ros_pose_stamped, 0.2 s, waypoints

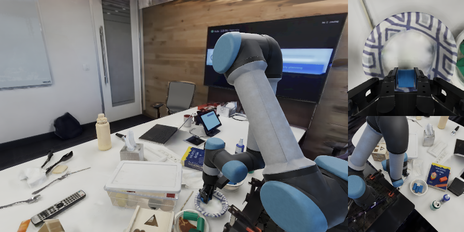R 366 -37 37, 0 0 -100, 6 100 0, 27. Camera 91 546 662, 62 -71 -34, -75 -66 3
pose: {position: {x: 0.3658, y: -0.0366, z: 0.0370}, orientation: {x: -0.032, y: -0.999, z: 0.002, w: 0.001}}
gripper: {position: 0.0270}

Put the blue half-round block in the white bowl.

pose: {position: {x: 0.3663, y: -0.0372, z: 0.0389}, orientation: {x: -0.033, y: -0.999, z: 0.002, w: 0.000}}
gripper: {position: 0.0000}
